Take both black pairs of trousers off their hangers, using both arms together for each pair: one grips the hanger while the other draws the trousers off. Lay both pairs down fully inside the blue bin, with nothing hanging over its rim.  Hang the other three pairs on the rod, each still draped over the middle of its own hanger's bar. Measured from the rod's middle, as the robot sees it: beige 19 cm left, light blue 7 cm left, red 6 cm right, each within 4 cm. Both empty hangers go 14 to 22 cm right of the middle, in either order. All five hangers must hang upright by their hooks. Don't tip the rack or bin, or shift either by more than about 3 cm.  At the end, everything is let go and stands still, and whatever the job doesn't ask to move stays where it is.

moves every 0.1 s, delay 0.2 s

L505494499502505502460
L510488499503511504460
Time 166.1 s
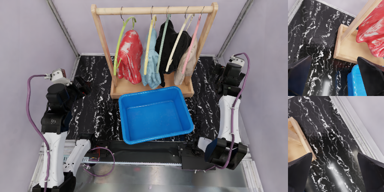C560 R607677376542550576587500451088 L422661358493530595594470517088

L514475496508517506462
L517461494512521508489
L517439492520523510493
L520422489526525512500
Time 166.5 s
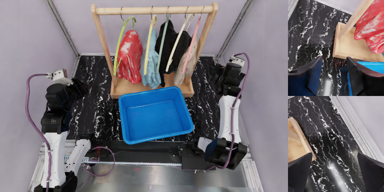C560 R607677376542550576587500451088 L423660358500529596596472508041

L519409490531520513500
L520402492534517515500
L522412496531511513500
L520425499527505511500
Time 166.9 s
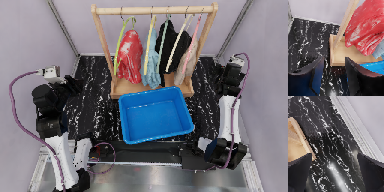C560 R607677376542550576587500451088 L426639355513507599597480488040

L521443501521503507500
L513452503518497505500
L506455504517493503500
L506456504516491501500
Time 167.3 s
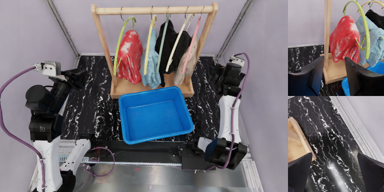C560 R607677376542550576587500451088 L437625354529490595595491470040

L513453503517492499500
L516450503518492497500
L529450504519493494500
L539451506518493492500
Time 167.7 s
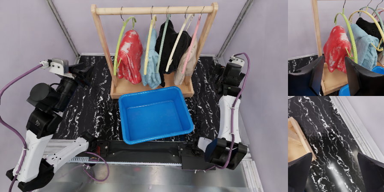C560 R607677376542550576587500451088 L449616354536479591593498462040

L556461509516494492500
L570473512512495492500
L578486516509494494500
L583492515508495494500
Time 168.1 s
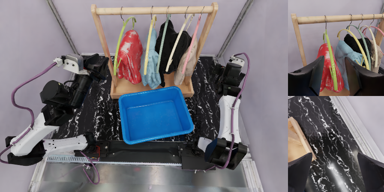C560 R607677376542550576587500451088 L465607355537466586592499460040

L581493515507495494500
L578488514508496493500
L573479514508497491500
L572476515509498489500
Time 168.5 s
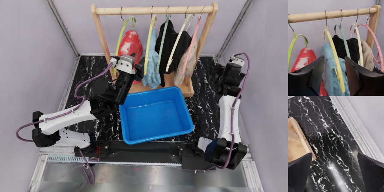C560 R607677376542550576587500451088 L500614361539466586592507461040

L574484520507498491500
L578493525506499494500
L571499529505499496500
L562501532505500497500
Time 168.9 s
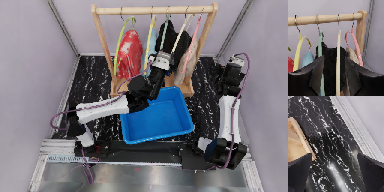C560 R607677376542550576587500451088 L528614368535460584593505463040

L544499531504500497500
L529496532504500497500
L514493529503500498500
L506492524503500498500
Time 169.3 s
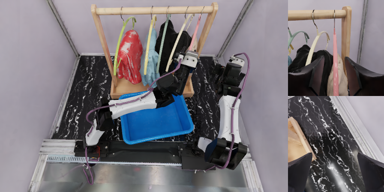C560 R607677376542550576587500451088 L551620378533457584593503465040

L502492514
L501491506
L501492502
L501491501
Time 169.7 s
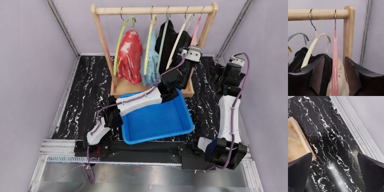C560 R607677376542550576587500451088 L552620384531455584594503467040

L501491501
L500492501
L500496502
L501501502
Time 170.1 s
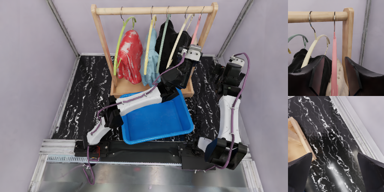C560 R607677376542550576587500451088 L553618384532454583594502465040

L501502501
hold
hold
hold
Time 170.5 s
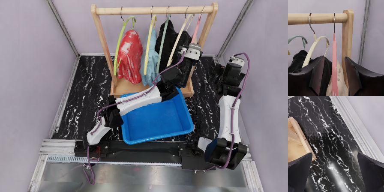C560 R607677376542550576587500451088 L553618384533454583593502464040

hold
L501503503
L502506507
L504512513
L504516517500500498500
L504518518
L503516516501500498500
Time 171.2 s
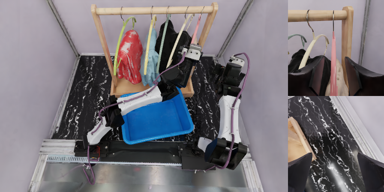C560 R607677376542550576587500451088 L554622387533455583593503465040

L502512511
L501509508502500497500
L500507506
L500508505501500498500
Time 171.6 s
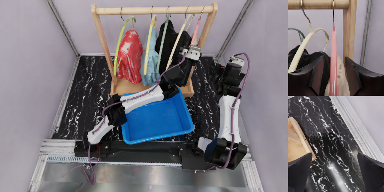C560 R607677376542550576587500451088 L556627392533455583594504465040

L500506504
L500505502
L500506502500499500460
L500506502500499500460
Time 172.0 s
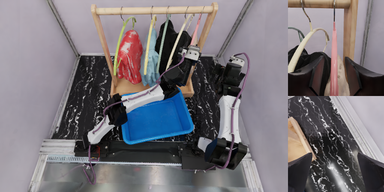C560 R607677376542550576587500451088 L556628392532454583594502465040

L501506502500499500473
L500505502500499500490
L500505501499500500490
L500505501499499501490
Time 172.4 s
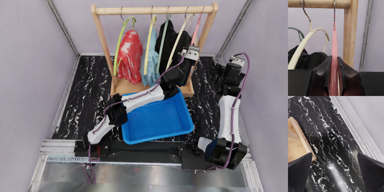C560 R607677376542550576587500451088 L556628392532454583594502465011

L500501501
L500498501499499502490
L499492498
L498487496
L496484492500499501490
L495482489
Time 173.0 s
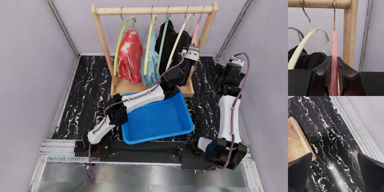C560 R607677376542550576587500451088 L556627393532454583594502465011

L495483489
L494484490
L493483492
L493483492
L493483492
L493483492
L493484493
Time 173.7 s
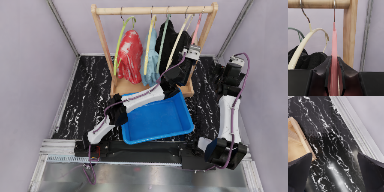C560 R607677376542550576587500451088 L556627393532455583594503465011

L493484493
L493485494
L494485494501500497490
L494486495501501496490
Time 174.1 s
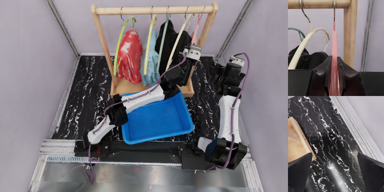C560 R607677376542550576587500451088 L556627392532456584594505467011

L495486495502501496490
L496487496502502496490
L496487496502502496490
L497488497503502496490
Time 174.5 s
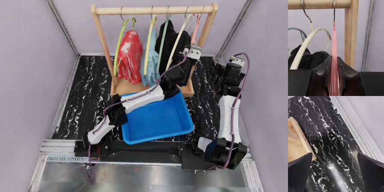C560 R607677376542550576587500451088 L555627392531457585594505468011

L497489497503502496490
L499492498502502497490
L500495498502502498490
L502498499
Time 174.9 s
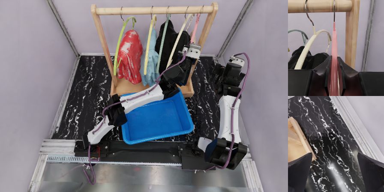C560 R607677376542550576587500451088 L554625391531456584595504468011

L503500499
L503501500
L503503500
L502504501
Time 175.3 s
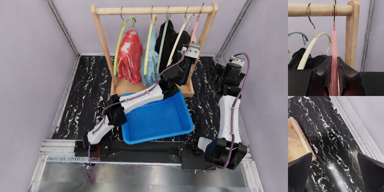C560 R607677376542550576587500451088 L554623391530454583594502467011

L502504501
L501504502
L500503501
L500502502
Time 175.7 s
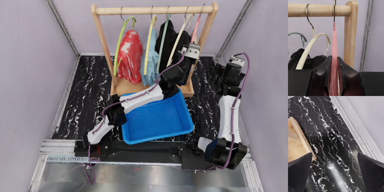C560 R607677376542550576587500451088 L554623390531453583594502466011

L500502501
hold
hold
L499497498
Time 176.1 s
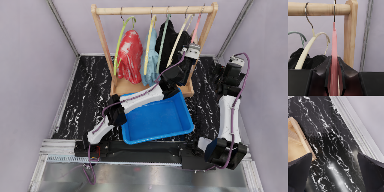C560 R607677376542550576587500451088 L555623390532454583594503466011

L497493494
L496488491
L494484487
L493483484500499500490
L493485482
L492491483500498500490
L492497484500497500490
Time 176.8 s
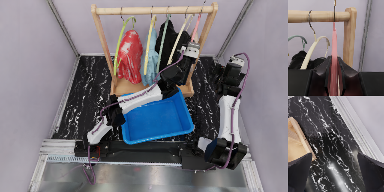C560 R607677376542550576587500451088 L553619387532452582593501464011

L489503481499495500490
L486504476499495499490
L479504460499496499490
L472500447499497499490
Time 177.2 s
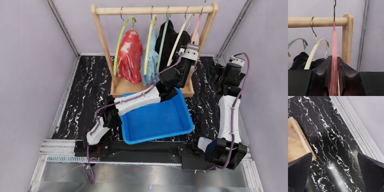C560 R607677376542550576587500451088 L551617381532452582593502464011

L464493435499501499490
L460486430500503499490
L456482432499506500490
L456483436499508501490
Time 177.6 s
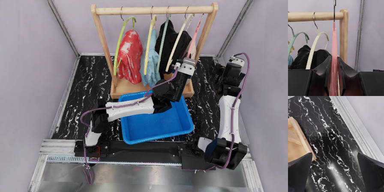C560 R607677376542550576587500451088 L543618362537454581591503460011

L458488441498511504490
L461493445498514507490
L461498451497517511490
L462502454497521514490
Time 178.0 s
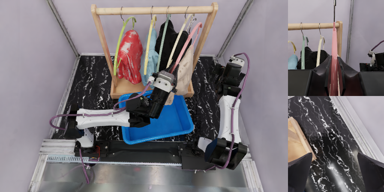C560 R607677376542550576587500451088 L525607341545452575585499447011

L461505461498524515490
L462508464499527516490
L464513469499528517490
L467518471499528518490
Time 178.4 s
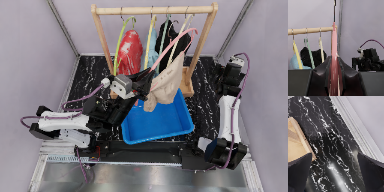C560 R607677376542550576587500451088 L500597330559453565573497431011

L468521476498525519490
L466519481498522519490
L462510482498518515490
L460502480498516512490
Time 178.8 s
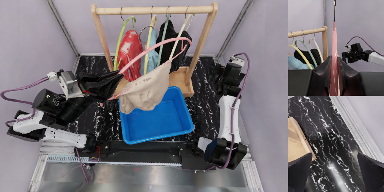C560 R607677376542550576587500451088 L477595323575455548554500416011

L468506480496512511490
L475509484495507512490
L468513489494497513490
L458513492494489514490
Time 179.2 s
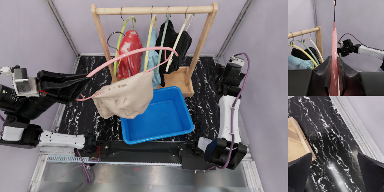C560 R607677376542550576587500451088 L458591318581455537542501409011

L447508485493487510490
L439503482494484506490
L439500495496471503490
L443500507497464501490
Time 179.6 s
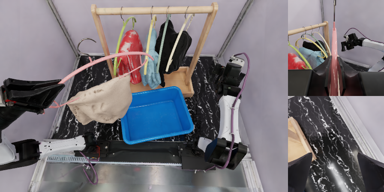C560 R607677376542550576587500451088 L438591312579459546551503414011

L462504527497462499490
L474506544497460498490
L494509560497462498490
L507506568499464496490
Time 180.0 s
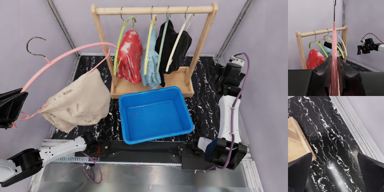C560 R607677376542550576587500451088 L417591306562454564572500430011

L521504575501467495490
L528503577503469494490
L535504576503474494490
L541505574502479494490
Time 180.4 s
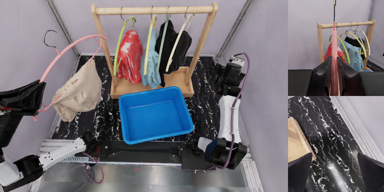C560 R607677376542550576587500451088 L423602326540458581590500456011

L541502565503485495490
L544500560503489496490
L545503566502489498490
L544507572502487498490
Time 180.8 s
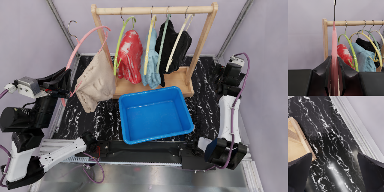C560 R607677376542550576587500451088 L436607343529457586594498467011

L538511575500488500490
L533514574499490501490
L520512560498492502490
L510507547499494501490
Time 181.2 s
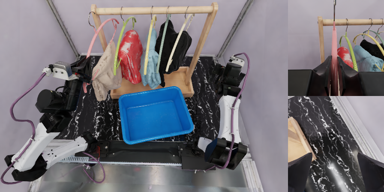C560 R607677376542550576587500451088 L448611359523459588597500475011

L506504530500496500490
L502498518501497498490
L503497513501498497490
L503499513500497498490
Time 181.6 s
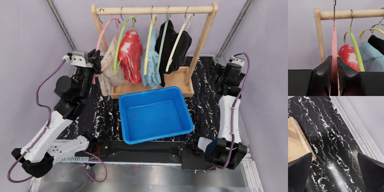C560 R607677376542550576587500451088 L452615371521462590598504479011

L502500513500497498490
L502500513500497499490
L501500512500497499490
L499500508500497499490
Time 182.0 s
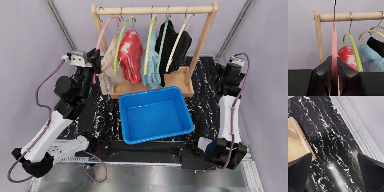C560 R607677376542550576587500451088 L453614372521461590598503479011

L497499504
L495496499
L496495498
L497497498
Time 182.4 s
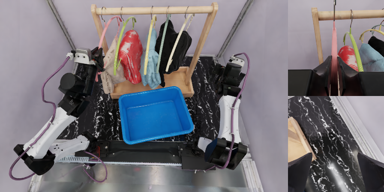C560 R607677376542550576587500451088 L454616375520462591598503480011

L498499499
hold
hold
hold
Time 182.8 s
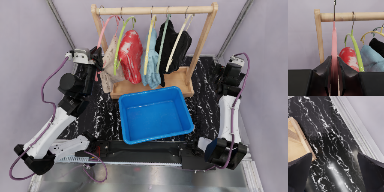C560 R607677376542550576587500451088 L453615375518461591598502481011

hold
hold
hold
hold
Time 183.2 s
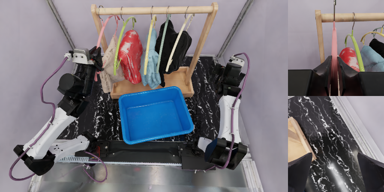C560 R607677376542550576587500451088 L452615374517461590598501482011

L504500505499501500490
L506499510498502500490
L508498517498502500490
L510498521498503501490
L511499523498503501490
L510500522
L508501519500502500490
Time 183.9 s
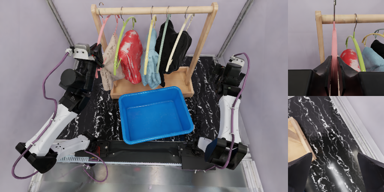C560 R607677376542550576587500451088 L453614379517462591598501482011

L507502515
L506503512502502499490
L505504511503502498490
L504508511502502499490
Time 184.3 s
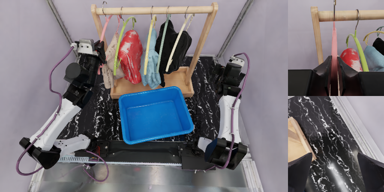C560 R607677376542550576587500451088 L455616385518464592598502482011

L505513512
L506522512
L506528512498500501490
L506534510496500501490
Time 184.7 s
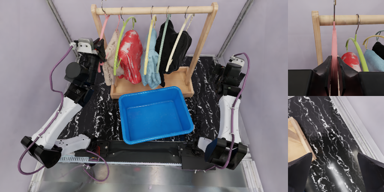C560 R607677376542550576587500451088 L454614386517460590598501481011

L506538509494500502490
L505536509493500503490
L505533509493500504490
L504526508493500503490
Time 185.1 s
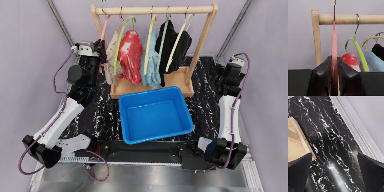C560 R607677376542550576587500451088 L455617387517458589598500481011

L504519506495500502490
L503517505496500502529
L503517505496500502529
L503517505496500502526
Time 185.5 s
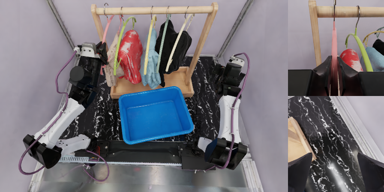C560 R607677376542550576587500451088 L455620388518460590598501481013

L504521507494500503500
L504521507493500503500
L503516505494500503500
L503513504495500502500
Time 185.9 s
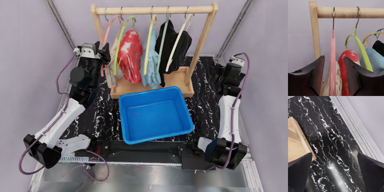C560 R607677376542550576587500451088 L455621388518459589598500481039

L500508500493498503500
L498502495492497504500
L491482481495495503500
L484457465500493501500
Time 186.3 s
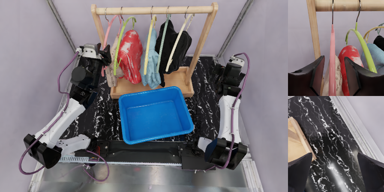C560 R607677376542550576587500451088 L456626389518466592598502481039

L499440451508496497500
L514436446512497495500
L544455462511502495500
L562470482510504496500
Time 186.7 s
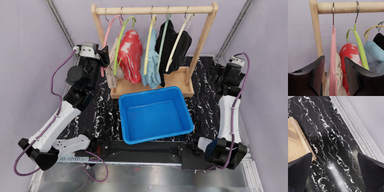C560 R607677376542550576587500451088 L458615377518464592598501481039

L570481499509504496500
L576487507508505497500
L573485507508506496500
L569477504510507493500
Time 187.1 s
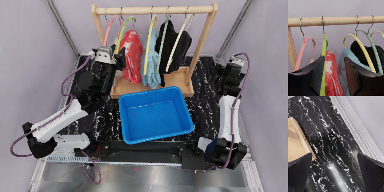C560 R607677376542550576587500451088 L480614374527461588596502472039

L566470504511507490500
L569473506510507491500
L571481510509508493500
L570486513508508495500
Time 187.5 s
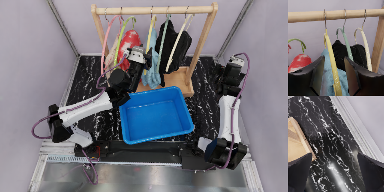C560 R607677376542550576587500451088 L506617379534459585593504464039

L558487514507507495500
L548487515507506495500
L530485511506504495500
L517483510505503494500
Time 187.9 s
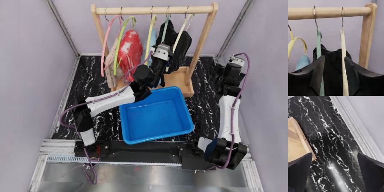C560 R607677376542550576587500451088 L531622386539457582591505459039

L506480503505502494500
L500477500505502494500
L496477498504501494500
L495477498504501494500
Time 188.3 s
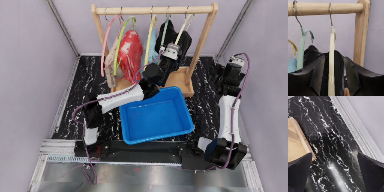C560 R607677376542550576587500451088 L537623388541456580590505457039

L495478498504501494500
L495479498504501495500
L496481499504500495500
L497488499502500497500
